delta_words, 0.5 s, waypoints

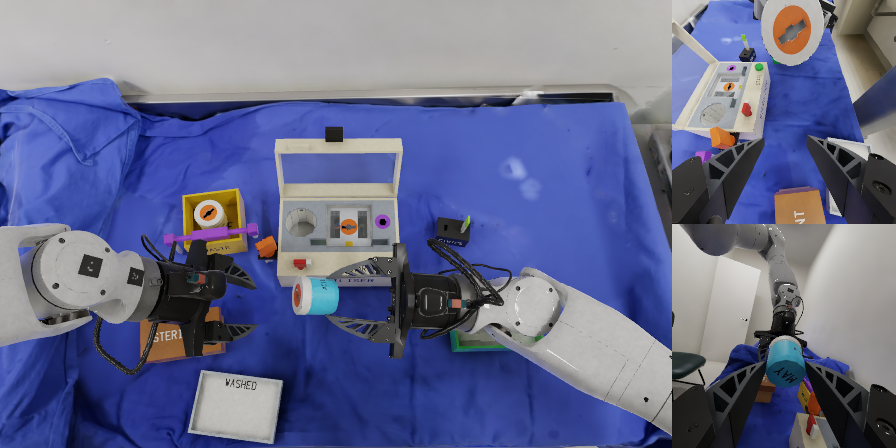R -2 636 153, -99 -14 1, 5 -25 97, 47. L -125 691 154, 62 78 6, 6 3 -100, 62. Camera 825, 0 93 37, 100 0 0

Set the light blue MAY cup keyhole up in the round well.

R tipaway 0 close 45 L right 44 up 84 near 4 tipaway 13 cw 11 tipright 29 close 1
